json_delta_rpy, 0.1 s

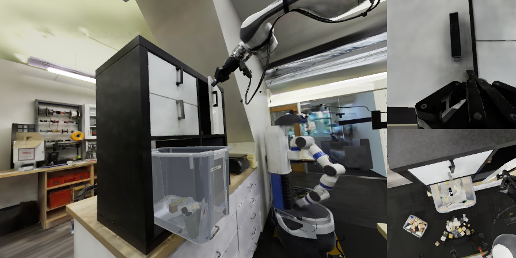R 700 -182 677, 83 0 -56, 2 100 2, 0. Camera 382 513 379, 56 -82 7, -82 -57 -6

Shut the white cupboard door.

{"arm": {"position": {"x": 6.1, "y": 0.9, "z": -0.2}, "rotation": {"roll": 0.0, "pitch": 0.2, "yaw": 0.2}}}
